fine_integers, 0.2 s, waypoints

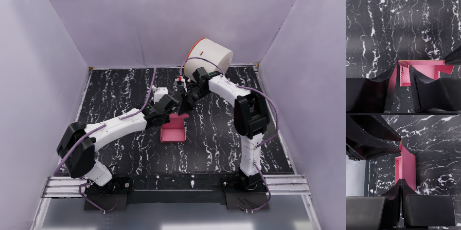R 321 -16 133, -29 85 -43, 84 0 -55, 1. L 300 72 129, 70 0 -71, 0 -100 0, 26. Camera -127 16 856, 51 0 -86, -1 -100 0
32074,-1585,13263,-16612,-11824,-3734,105,29962,7196,12875,-29072,-17,-11873,2644

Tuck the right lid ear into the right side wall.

32075,-1585,13261,-16607,-11834,-3750,0,29612,7685,12881,-29096,132,-11745,2116
